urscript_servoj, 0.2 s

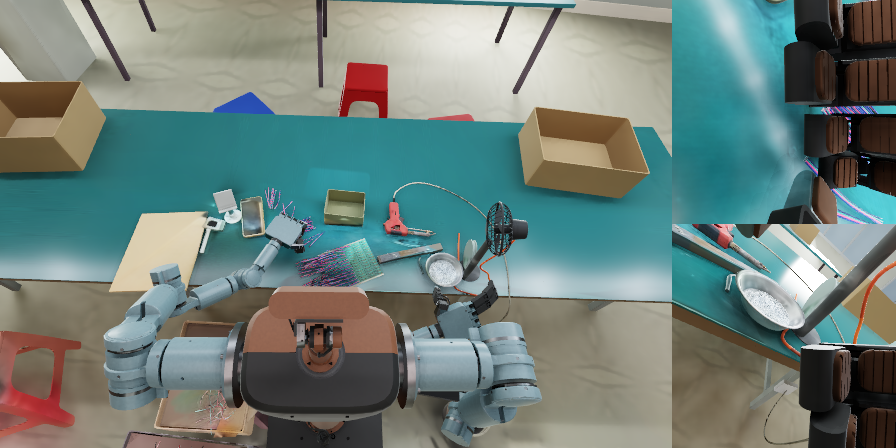R joints 88 -93 32 70 -96 -132 -37, 273 -418 128, 79 1 -61, 0 100 2, 145, tips -79 -43 124, -125 -204 91, -101 -217 86, -14 -81 62, 5 -92 53. L joints -131 -81 -11 52 -101 31 -126, 531 110 15, -2 4 -100, 100 -6 -2, 0, tips -71 88 94, -66 99 99, -38 89 79, -12 82 62, 8 92 53. Camera -156 -18 1219, 53 -1 -85, 0 -100 2
servoj([1.5379, -1.6303, 0.5631, 1.2151, -1.6736, -2.3004, -0.6484]) # right
rq_move(1) # right
set_thumb([-0.079, -0.043, 0.124]) # right
set_index([-0.125, -0.204, 0.091]) # right
set_middle([-0.101, -0.217, 0.086]) # right
set_ring([-0.014, -0.081, 0.062]) # right
set_little([0.005, -0.092, 0.053]) # right
servoj([-2.2898, -1.4171, -0.1908, 0.9026, -1.7576, 0.5361, -2.2057]) # left
rq_move(255) # left
set_thumb([-0.071, 0.088, 0.094]) # left
set_index([-0.066, 0.099, 0.099]) # left
set_middle([-0.038, 0.089, 0.079]) # left
set_ring([-0.012, 0.082, 0.062]) # left
set_little([0.008, 0.092, 0.053]) # left

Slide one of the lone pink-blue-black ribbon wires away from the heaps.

servoj([-2.2913, -1.4204, -0.1891, 0.8899, -1.7504, 0.5299, -2.2219]) # left
set_index([-0.066, 0.099, 0.098]) # left
set_ring([-0.012, 0.082, 0.061]) # left
